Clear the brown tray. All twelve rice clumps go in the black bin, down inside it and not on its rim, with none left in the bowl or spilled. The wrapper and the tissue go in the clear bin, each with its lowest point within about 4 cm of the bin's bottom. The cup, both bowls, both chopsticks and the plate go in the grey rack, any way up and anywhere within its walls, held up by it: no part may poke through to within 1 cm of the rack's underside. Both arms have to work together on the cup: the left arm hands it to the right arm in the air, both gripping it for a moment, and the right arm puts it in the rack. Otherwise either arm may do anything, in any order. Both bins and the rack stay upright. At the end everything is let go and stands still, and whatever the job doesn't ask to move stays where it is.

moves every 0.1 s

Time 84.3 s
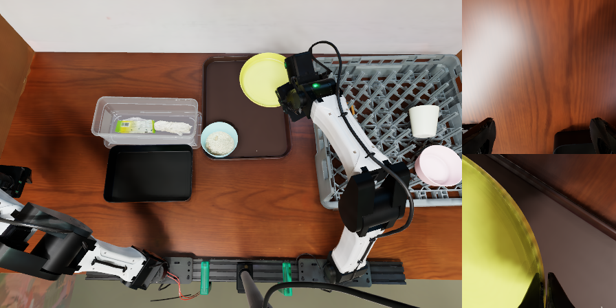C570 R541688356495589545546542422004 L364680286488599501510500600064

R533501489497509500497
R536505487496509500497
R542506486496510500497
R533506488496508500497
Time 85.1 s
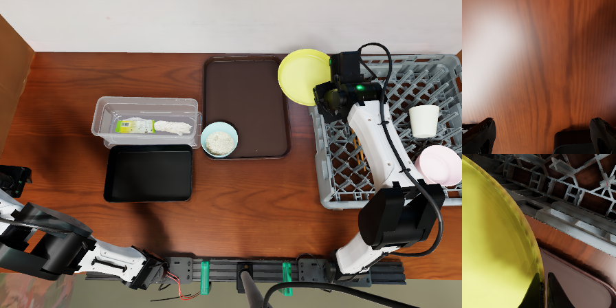C570 R565681352504589545531542415004 L364680286488599501510500600064

R530509488496505501497
R532511487496505501497
R539511485495507501497
R529511487496505501497
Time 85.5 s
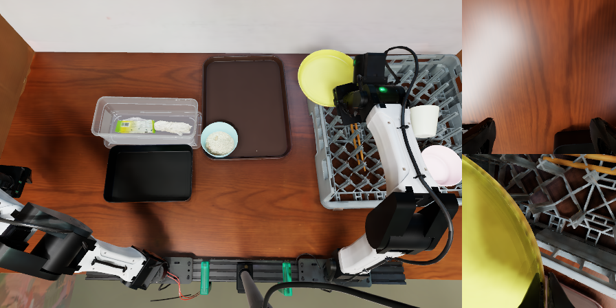C570 R577680349509589545523542412004 L364680286488599501510500600064

R527511488496504502497
R529513488496504502497
R537513487496506502497
R528514488496505502497
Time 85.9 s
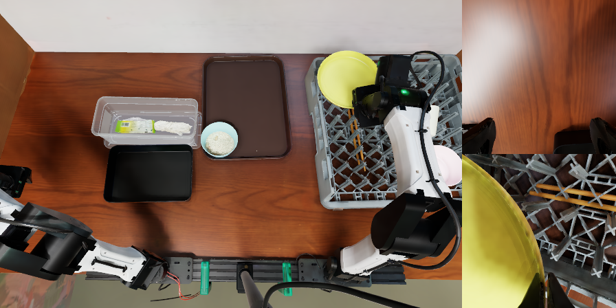C570 R590679346513589544517542411004 L364680286488599501510500600064

R526517488496504503497
R527520487496504503497
R531521487496505503497
R523518491497503502497
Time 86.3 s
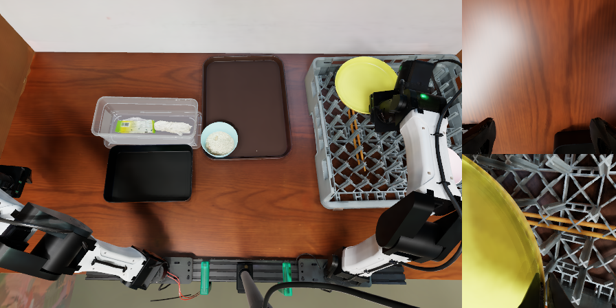C570 R601681342516590541510540409004 L364680286488599501510500600064

R514522495498501502497
R507528497498500503497
R506532495497500503497
R504529495497500503497
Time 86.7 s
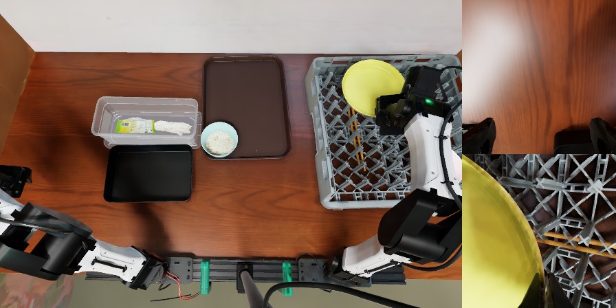C570 R605684342518589542508541409004 L364680286488599501510500600064

R500528496497499503497
R498527498497499504497
R496527498497499504497
R497527498497499504497
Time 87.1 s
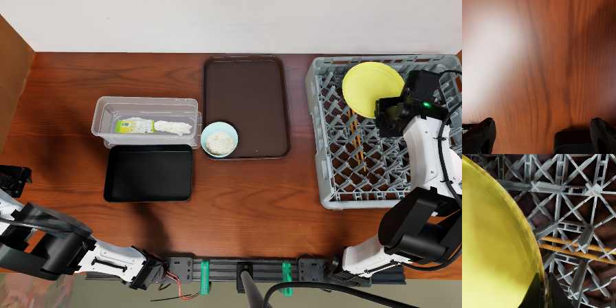C570 R606687342518589543508542410004 L364680286488599501510500600064

R496529497496499504497
R496529497496499504497
R497527497496499503497
R497525497496499504497
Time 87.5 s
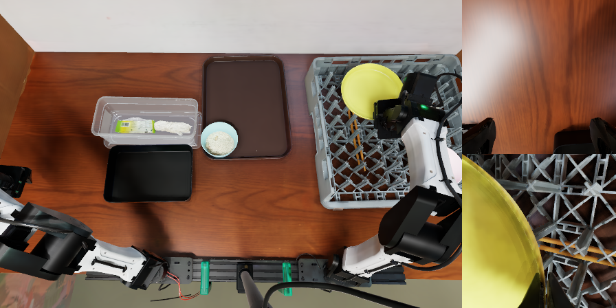C570 R606689342518589543509542410004 L364680286488599501510500600064

R496523497496499504497
R497523497496499504497
R496523497496499503497
R496523497496499503497
R497520497496500503497
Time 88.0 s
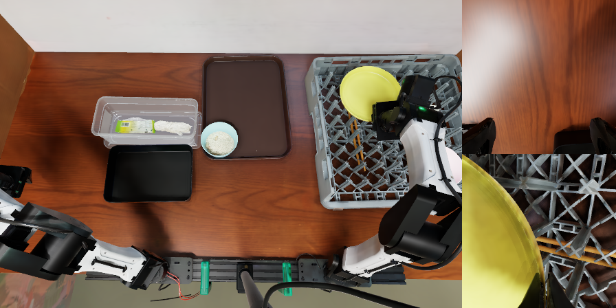C570 R605691341516589542509541409004 L364680286488599501510500600064

R498515499497500503497
R499509500
R500504500
hold
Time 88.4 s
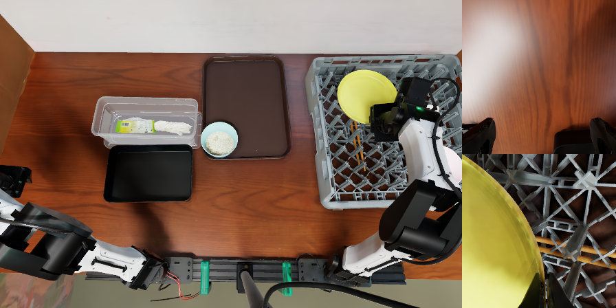C570 R605694341514591540508539408004 L364680286488599501510500600064

hold
hold
R500500500500500500527
R500500500500500500527
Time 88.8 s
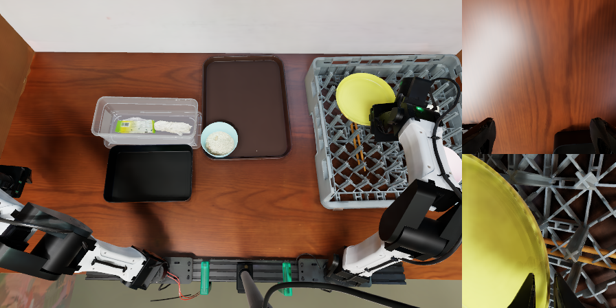C570 R605694341514590540508540408021 L364680286488599501510500600064

R500500499499500500517
hold
hold
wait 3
R498488495
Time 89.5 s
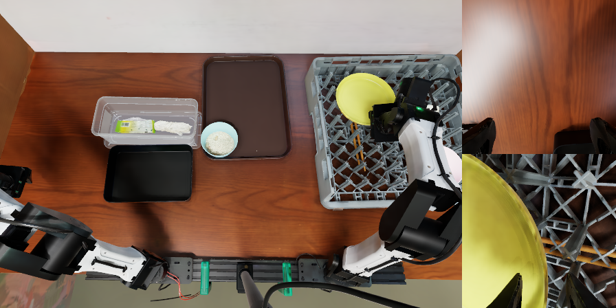C570 R605695340514591539508538408029 L364680286488599501510500600064

R496475490
R487466491503496498500
R478457495508492495500
R468460496509485492500
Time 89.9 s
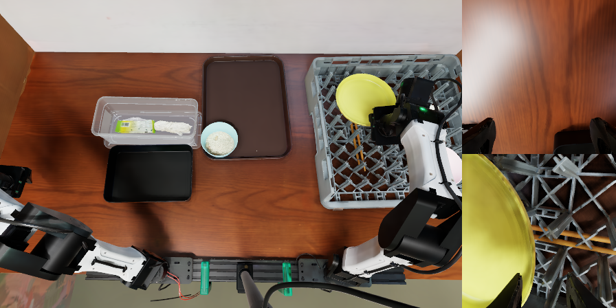C570 R601689337512592538511537408029 L364680286488599501510500600064

R458472494507479491500
R456488491504476490500
R458494491503475489500
R460494492504474488500
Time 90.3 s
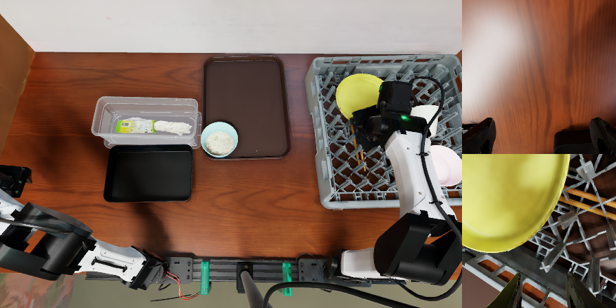C570 R586686335508590544535539414029 L364680286488599501510500600064

R461492492505474487500
R461493493505474487500
R462494493505474487500
R462495493506474487505
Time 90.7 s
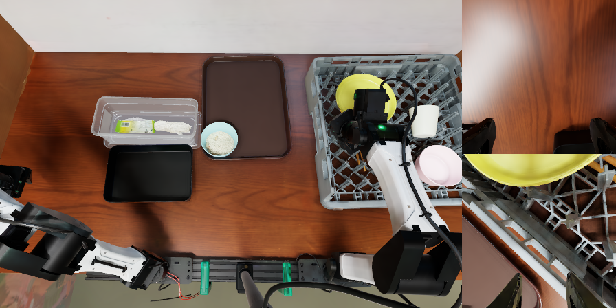C570 R572687333503588548560537429030 L364680286488599501510500600064

R462496492506474487505
R462496492506474488500
R463496493506475488500
R463497493506475488500
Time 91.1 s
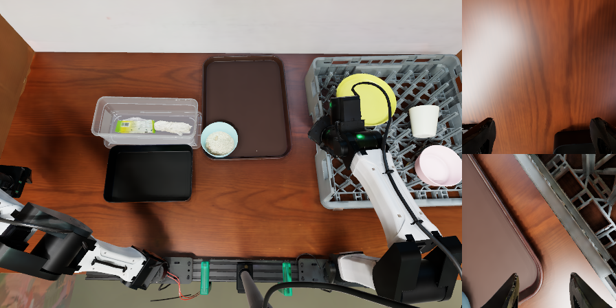C570 R559688331497586550580532449034 L364680286488599501510500600064

R462497493506475488500
R462498493506474488500
R462497493507474488500
R463499493506475488500
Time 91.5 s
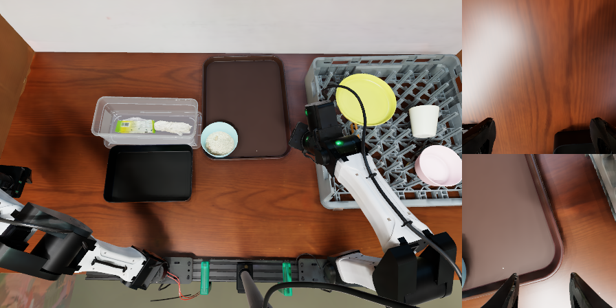C570 R545689330490585551593526474034 L364680286488599501510500600064

R463500493506475488500
R463502494506475488505
R462505495505474488505
R462508495504474487500
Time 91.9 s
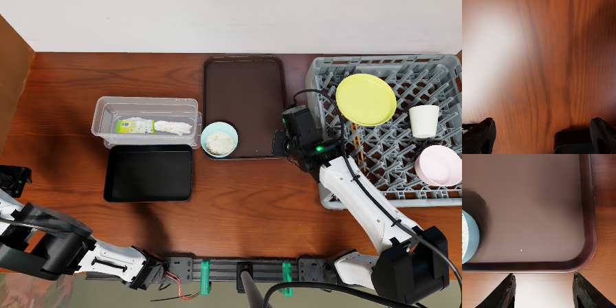C570 R532691327484585550598517501038 L364680286488599501510500600064

R461506496505474488500
R460500499507474489500
R458496501508474490500
R457494502509474491500
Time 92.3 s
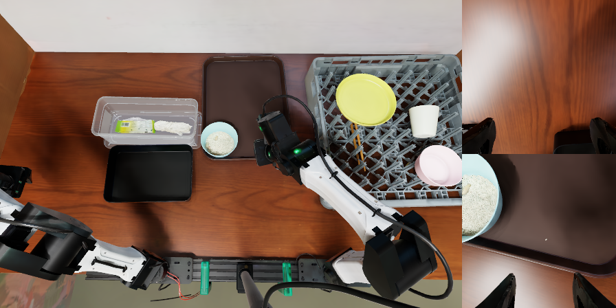C570 R519695325480587546596507528038 L364680286488599501510500600064

R456494502508474491500
R456495502508474491500
R456496501508474491500
R457497499507474491500
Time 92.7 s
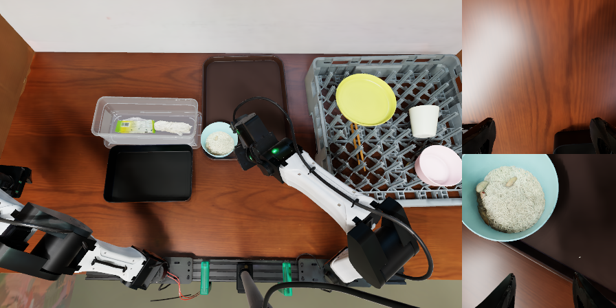C570 R506697324475587543585499552038 L364680286488599501510500600064

R456498499507473491505
R459497499507475492505
R464498498506478493500
R469497497505481494500
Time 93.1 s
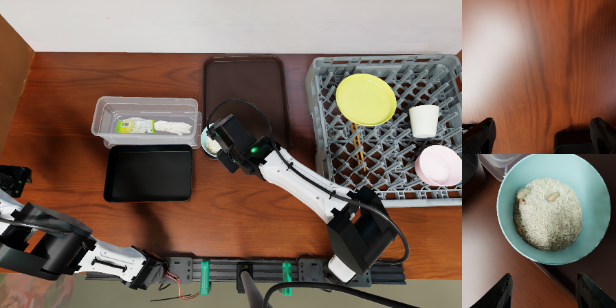C570 R494699323473588539570490571043 L364680286488599501510500600064

R477495499504486496500
R480494499504490498500
R481494499504492499500
R480495498503493499500
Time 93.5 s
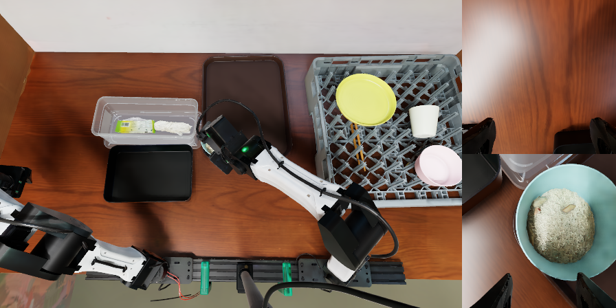C570 R489699323472588538563487577043 L364680286488599501510500600064

R482495499503494499500
R484495499503495499500
R485494499503496499500
R484494499503496499500
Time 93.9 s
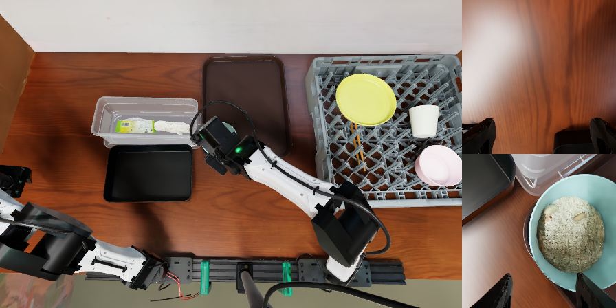C570 R486700322471589536559487579043 L364680286488599501510500600064

R486494500503496500500
R489494501503497500500
R492494501503498500500
R492493501503498500500
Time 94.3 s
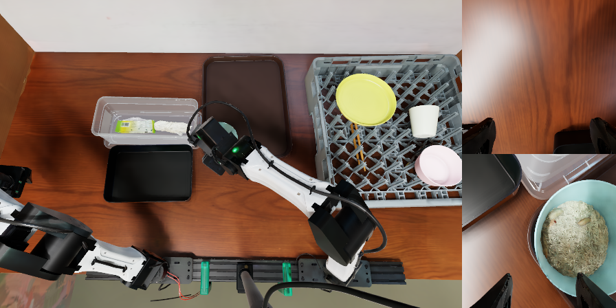C570 R484700322471589536558486580043 L364680286488599501510500600064

R493493501503498500500
R493493501503499500500
R493493501503499500500
R495494501
R498497501
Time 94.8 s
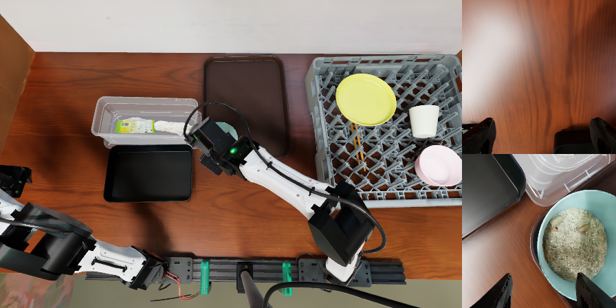C570 R483699322470588538557485580043 L364680286488599501510500600064

hold
hold
hold
hold
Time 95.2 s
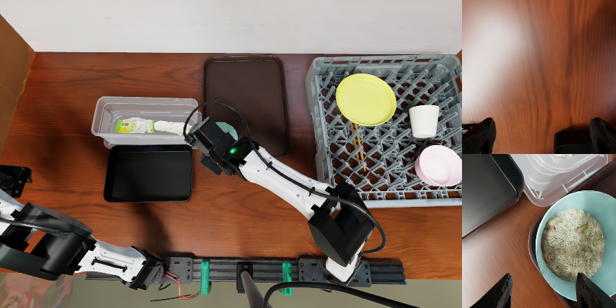C570 R483699322471588538557484580043 L364680286488599501510500600064

R495510502
R490521505
R487531509
R487532511
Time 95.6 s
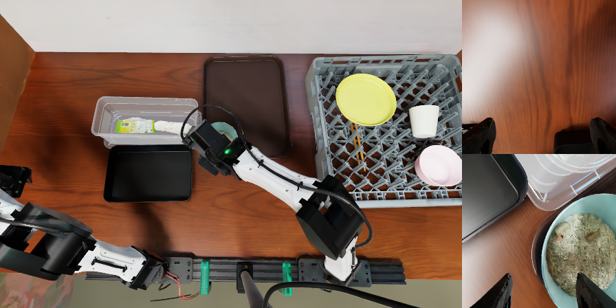C570 R480706324472588537557484581043 L364680286488599501510500600064

R491520509
R492515509
R492511511502500503500
R492512510
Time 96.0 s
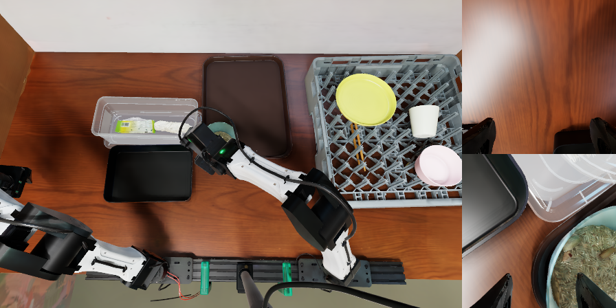C570 R477713326471588538557484581043 L364680286488599501510500600064

R497509506
R499504505
R498499505
R498498505
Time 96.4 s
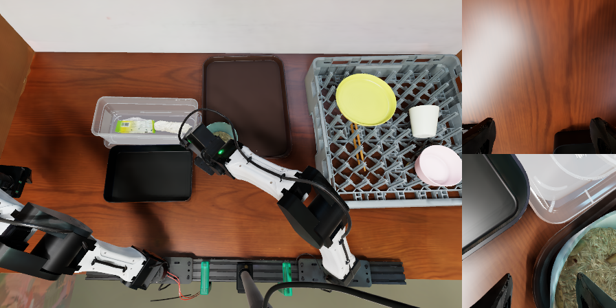C570 R477715327472588537556484581043 L364680286488599501510500600064

R499498504
R499499504
R500500502500500501460
R500500501499500500460
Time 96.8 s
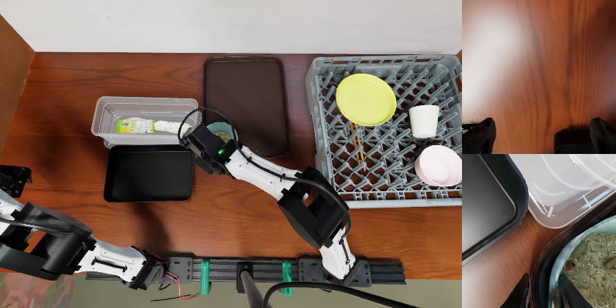C570 R477714328471587539557483580012 L364680286488599501510500600064

R500500500499500500482
R499502497498499501495
R499502497
R499502497
R498499498
R497496499500499502496
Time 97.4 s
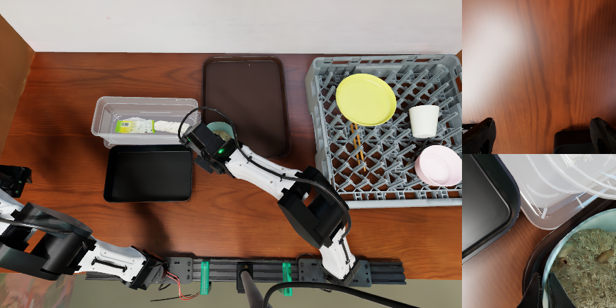C570 R477714328471587540557482580005 L364680286488599501510500600064

R496491500
R495486501
R496483500
R497480501500500501496
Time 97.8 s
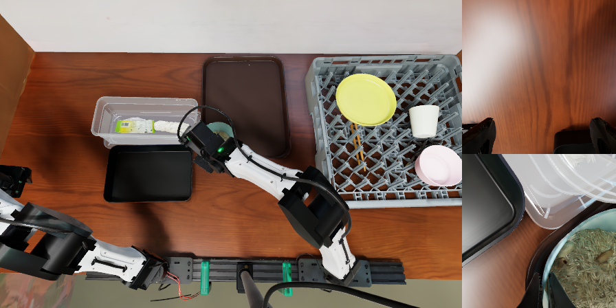C570 R476713327471588537556484581005 L364680286488599501510500600064

R498483502
R497483505
R498486505503501501496
R500488504
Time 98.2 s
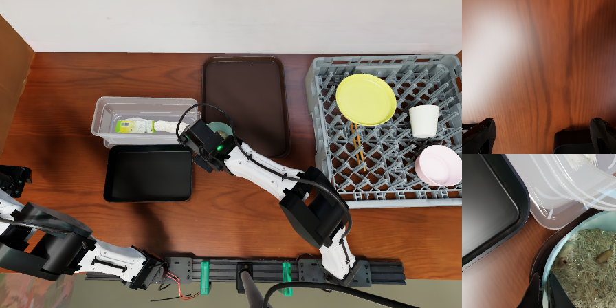C570 R476712327471589536556486582005 L364680286488599501510500600064

R500488505503501500496
R500488505503501500496
R500489505503501501496
R501492503
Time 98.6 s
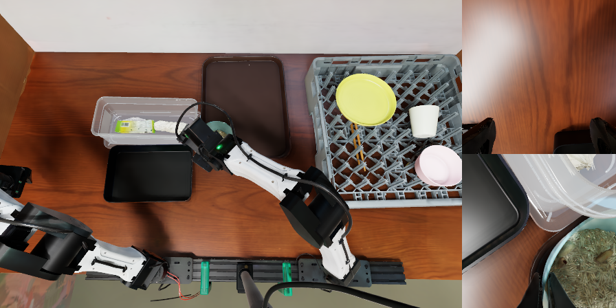C570 R475711328470588536556486582005 L364680286488599501510500600064

R501493502
R501493502
R501493502
R501494501
R501494501
R501495501
hold
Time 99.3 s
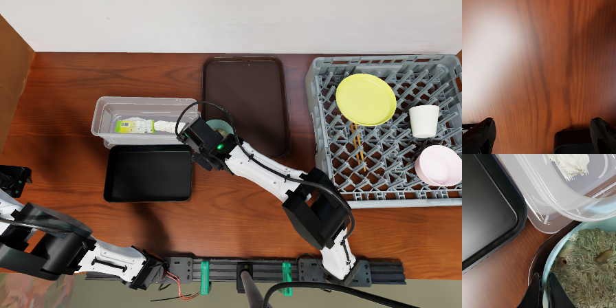C570 R475708328470588537556485581005 L364680286488599501510500600064

R501502500
R501503500
R501503499
R501503499
R501503499
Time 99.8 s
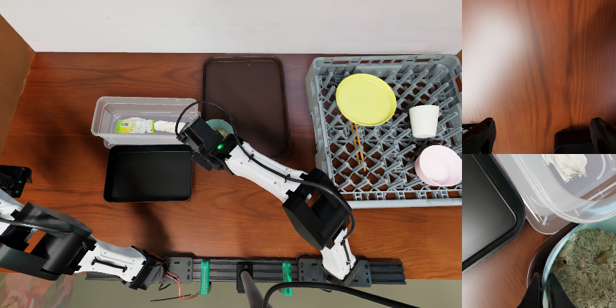C570 R475708328470587538556485581005 L364680286488599501510500600064

R501503499
R501503499
R501503499
R501503499
R501502499
R501502499
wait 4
R495486498499501501496
R490472495498502501496
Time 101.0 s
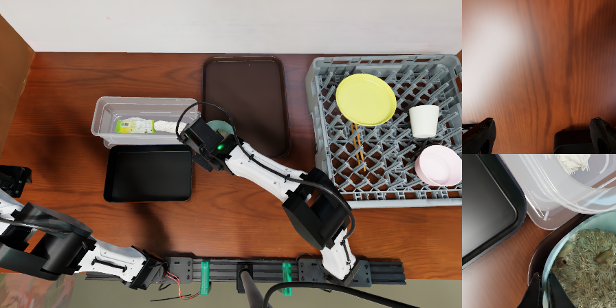C570 R477709327472589536556485581005 L364680286488599501510500600064

R479462491495507506496
R465453490494512513496
R460460483490516516496
R460469479486518518496
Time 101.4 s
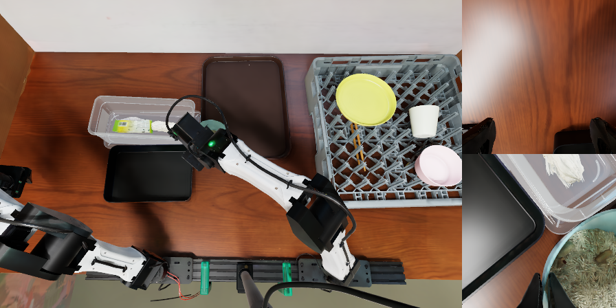C570 R471699324470589535563491577005 L364680286488599501510500600064

R460476477484519519496
R461482475482519519496
R461486474481518520496
R461489473481517520496
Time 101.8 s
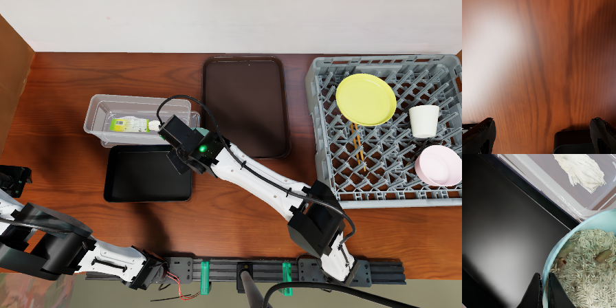C570 R460691317459586530576514563005 L364680286488599501510500600064

R462490474481517521496
R463488475481517521496
R466489475481516521496
R469491475482516521496
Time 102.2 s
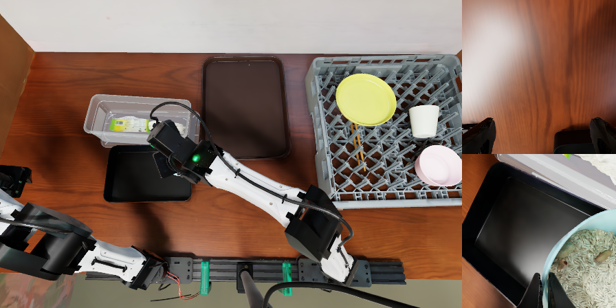C570 R449687312445579528579538547005 L364680286488599501510500600064

R470493475482515521496
R471491477482515521496
R469488482484515522496
R468487486485516522496
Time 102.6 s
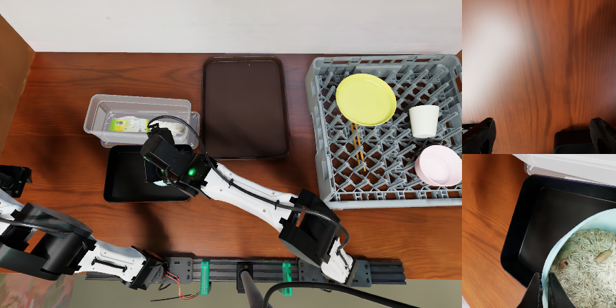C570 R438686308432568530574560531004 L364680286488599501510500600064

R466491491486516521496
R465497496486516520496
R465507502487516519496
R465521507486515517496
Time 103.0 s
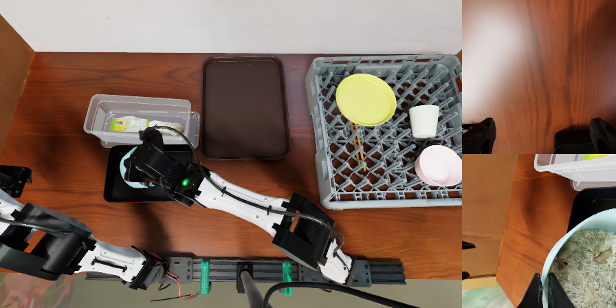C570 R426679308420549535557580517004 L364680286488599501510500600064

R466526508487513516496
R467521507488511517496
R472511505490508520496
R476505503492505521496
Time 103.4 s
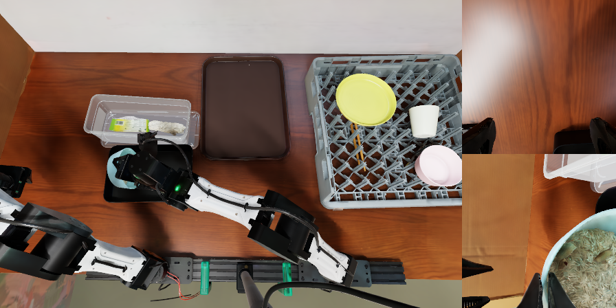C570 R417681310415533541539592507004 L364680286488599501510500600064

R487508501492502520496
R496521499491501516496
R504533498490499513496
R507536498490498513496
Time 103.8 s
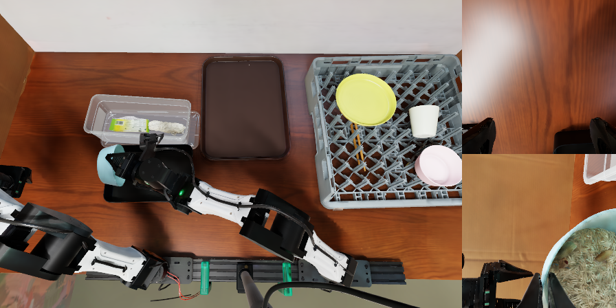C570 R416677311410510543514599506004 L364680286488599501510500600064

R508533498491497513496
R509531499491497513496
R512530501491497513496
R513530502491497512496
